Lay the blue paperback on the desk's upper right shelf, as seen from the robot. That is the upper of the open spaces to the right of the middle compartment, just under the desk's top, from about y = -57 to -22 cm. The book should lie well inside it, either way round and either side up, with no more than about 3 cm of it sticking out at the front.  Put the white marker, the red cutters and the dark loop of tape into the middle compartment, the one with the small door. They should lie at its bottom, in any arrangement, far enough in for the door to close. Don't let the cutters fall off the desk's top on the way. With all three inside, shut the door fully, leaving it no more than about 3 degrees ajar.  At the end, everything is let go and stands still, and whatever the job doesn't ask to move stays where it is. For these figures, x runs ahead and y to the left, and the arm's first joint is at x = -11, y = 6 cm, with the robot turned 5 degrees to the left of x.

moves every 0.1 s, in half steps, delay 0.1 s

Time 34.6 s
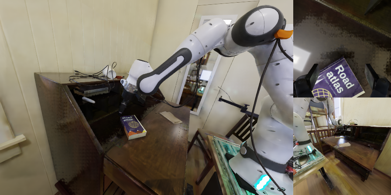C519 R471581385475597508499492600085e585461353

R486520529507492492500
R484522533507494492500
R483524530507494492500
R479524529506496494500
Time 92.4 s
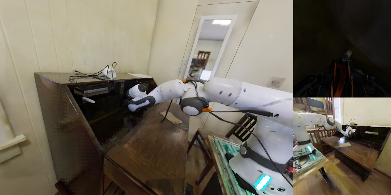C519 R451590475446555564583520553027e569528366

R498494499
R498494499
R498494499
R500496500
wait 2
R509484493
R518470485
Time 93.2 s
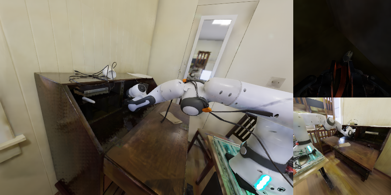C519 R451590475446555564582520553027e569527366

R541470474499500497500
R560476462496498492500
R580484447494498487500
R593490435495496485500
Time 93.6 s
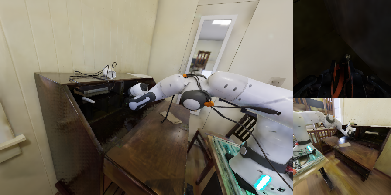C519 R455585474445553565582520553027e567516363

R601490423494496487500
R607492417493496489500
R600492420493496489500
R593484416494494487500
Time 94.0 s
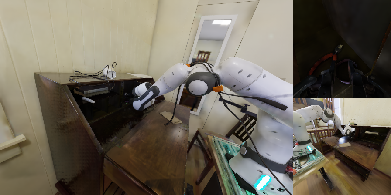C519 R466583467446555564582518554027e566500359

R586472411496490486500
R581464407497488484500
R558460400496484486507
R535458394498482489507
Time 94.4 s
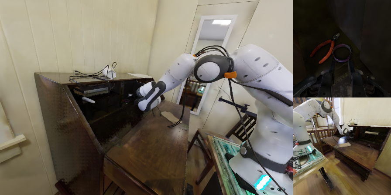C519 R475580456446558561581514558029e569486355

R515456391499482491505
R509466419501486492500
R502466420500486494507
R498466425502484494507
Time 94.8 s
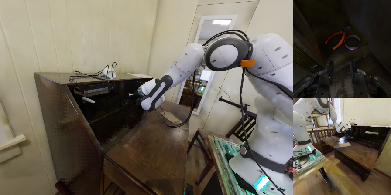C519 R474575442444560556576512564036e572476350

R494462420502484494505
R495466435502486494500
R492462432502486494507
R491460429504484495507
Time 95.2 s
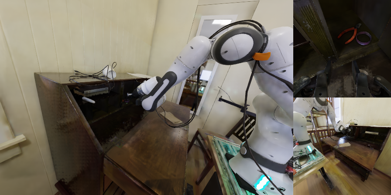C519 R472572432441561553572511568042e573472345

R489458422504482495505
R494466439502486494500
R493466436502486494507
R490466433503484492507
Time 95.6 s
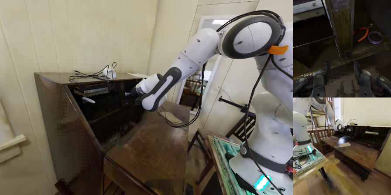C519 R469568421438561549567509573049e575467341

R484464425503482492505
R490470444503486492500
R486472442503486492500
R482474441503486492500
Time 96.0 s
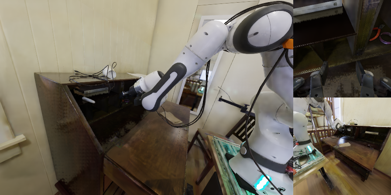C519 R465563409435561544561508579055e577464336

R477474437503486492500
R469476430503484492500
R464476426505482493500
R465478437505484493500
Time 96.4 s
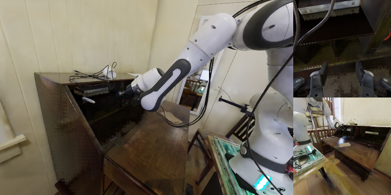C519 R460561397433562539555506584055e578462332

R460480437505484493500
R456478438505484493500
R455478446505484493500
R452478443505484493500
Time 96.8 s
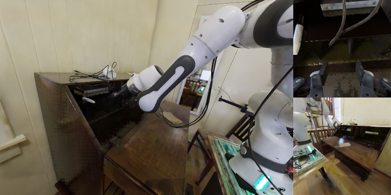C519 R455560387431564535549505587055e578461329

R451478445504484495500
R451478445504484495500
R462482463504488495500
R466486471504488495500
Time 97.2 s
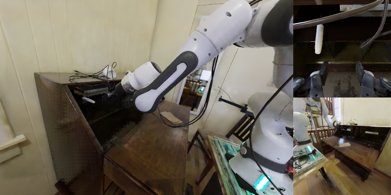C519 R449558376430565530542503591055e578461326

R470488477503490497500
R471488479503490497500
R472490482503492497500
R474490484503492497500
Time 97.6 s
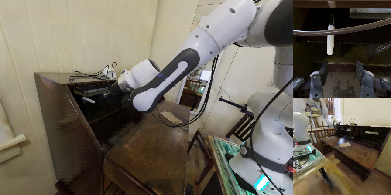C519 R446557372429565528538502592055e578461325

R475492487503494497500
R477492488503494497500
R476494490503494499500
R475494491504494499500
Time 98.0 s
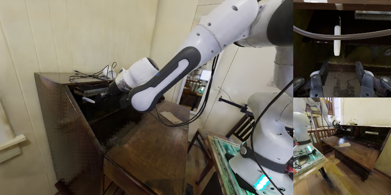C519 R444556369429566526536502593055e578461324

R479494495504494499500
R481496500504496499500
R483498505
R485498507
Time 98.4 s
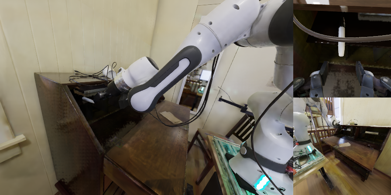C519 R443556367429565525535502594055e578461324

R484498509
R484498509
R486500510
R490500509
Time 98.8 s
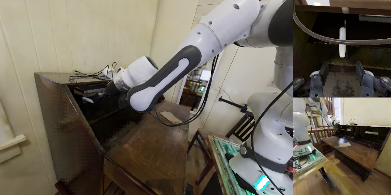C519 R443555366429565525534501594055e578462324

R494502511
R497502508
R501500504
hold
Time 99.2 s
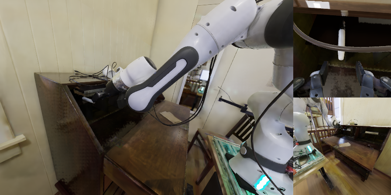C519 R441556368429565526534500594055e577463324

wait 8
R486510504
R473520510
R462526512
R466524513
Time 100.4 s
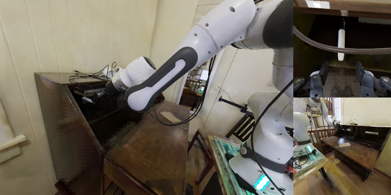C519 R440557368429566526534500594055e576464325

R463526515
R464524513
R464522511
R466520512
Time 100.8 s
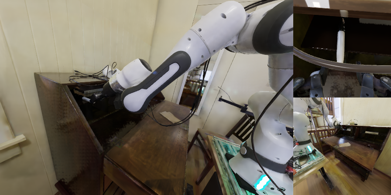C519 R437559370429566526534499594055e573467326

R471518509
R471518509
R471516509
R471516509
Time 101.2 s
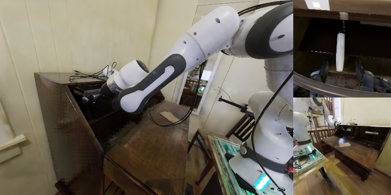C519 R434560371429566526534499594055e572469327

R477512507
R482512504
R487510502498502499460
R489510500498502499460
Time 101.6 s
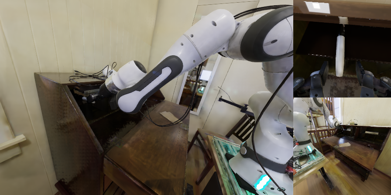C519 R432561372429566526534499594053e571471327

R491508501498502499460
R491508501497502501460
R493508502497502501468
R495508502497502501478
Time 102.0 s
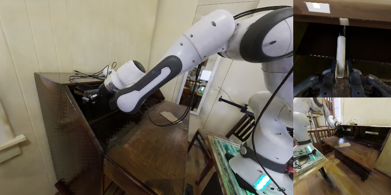C519 R432561371429566526534499594019e570472327

R497506501497502501485
R500506500497502501485
R500506500498500499485
R503506499
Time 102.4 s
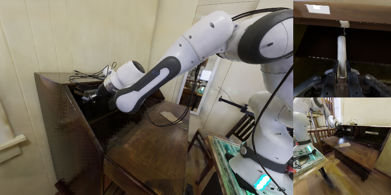C519 R431561372429566526534500594016e570472327

R503506499
R503506499
R504506499
R504506499
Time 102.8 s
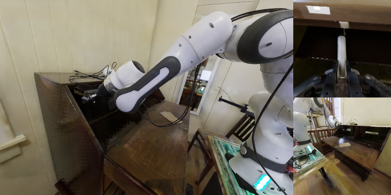C519 R431561372429566525534500594016e570471327

R504506499
R504506499
R504506499
R504506499
R504506499
R504506499
R504506499
R504506499
R504506499
R504504499
R504506499
R504506499
R517488495
R529470489
R557464482503502497490
R586460473504502495490
R600454467506504496490
R614456470506508494490
R622458479510512491490
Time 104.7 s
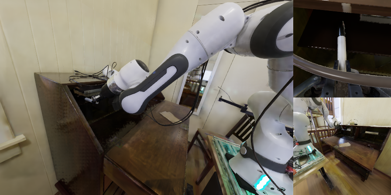C519 R438561369432568528534496594016e573468322

R626462485510516489490
R598466487506514494490
R591474506507512492490
R589482529509512493490
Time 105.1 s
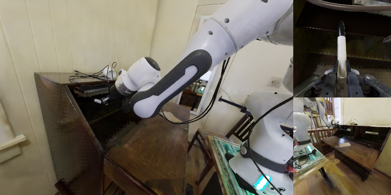C519 R452560367437569536537487592016e580462310

R585482547510512491490
R578484561511510493490
R567488568511508493490
R559490574513504494490
